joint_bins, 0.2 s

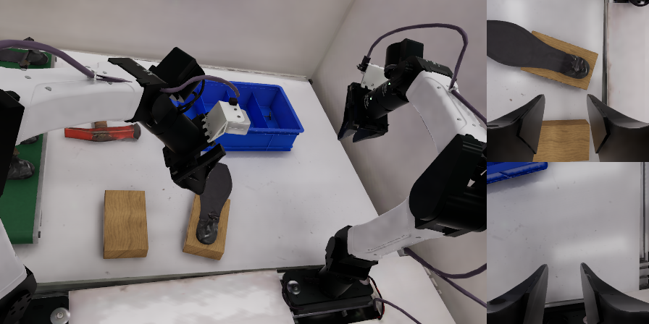R joints -18 72 70 -56 -4 -8, 270 -380 205, 48 -8 -88, -16 -99 0, 36. L joints -49 84 66 -35 34 28, 171 -14 171, -11 -73 -67, -99 2 14, 46. Camera -267 192 715, 61 -39 -69, -25 -92 30

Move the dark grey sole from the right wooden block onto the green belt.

128 128 128 128 128 128 106 121 148 148 114 138 150 136
